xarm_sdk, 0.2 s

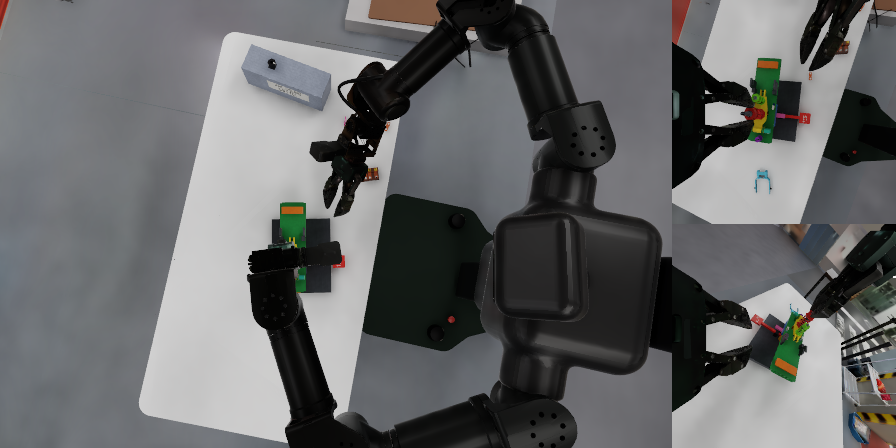R 403 -92 122, 15 75 -65, 67 -56 -49, 34. L 478 68 184, 1 0 -100, -35 94 -1, 24. Camera 368 57 1193, 2 -11 -99, -98 -22 1
right.set_servo_cartesian([402.5, -92.4, 121.6, -142.9, -35.9, 26.2])
right.set_gripper_position(309)
left.set_servo_cartesian([478.4, 68.3, 184.2, -179.6, 0.3, -159.5])
left.set_gripper_position(214)

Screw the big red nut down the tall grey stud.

right.set_servo_cartesian([402.5, -92.4, 121.6, -142.9, -36.0, 26.1])
right.set_gripper_position(468)
left.set_gripper_position(327)
